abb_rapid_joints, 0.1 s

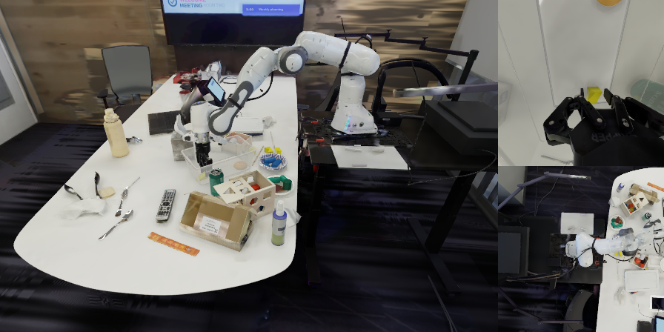R joints 10 75 8 -66 3 141 -27, 695 217 27, -3 15 -99, -58 80 14, 51. Camera 416 1377 838, 5 -83 -55, -100 -5 0
MoveAbsJ [9.5,74.8,7.7,-65.6,2.6,140.8,-27.1], vmax, fine, tool0;
g_MoveTo 51.4;

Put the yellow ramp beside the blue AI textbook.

MoveAbsJ [9.7,75.9,7.9,-64.5,3.6,142.2,-26.0], vmax, fine, tool0;
g_MoveTo 51.6;
